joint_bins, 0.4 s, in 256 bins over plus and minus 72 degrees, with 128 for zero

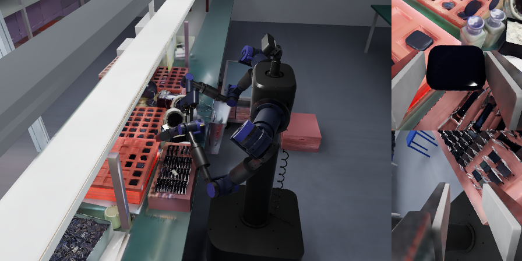R joints 113 -67 -79 -90 83 108 -14, 395 -213 131, -14 84 -53, 64 -33 -69, 23. L joints 57 101 -54 -88 -9 67 -10, 526 -66 102, 47 -63 -62, -77 -64 7, 43. Camera 108 1551 1277, 12 -82 -56, -99 -14 0

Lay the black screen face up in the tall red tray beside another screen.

137 141 117 116 123 134 94 62 109 140 130 164 163 138 74 105
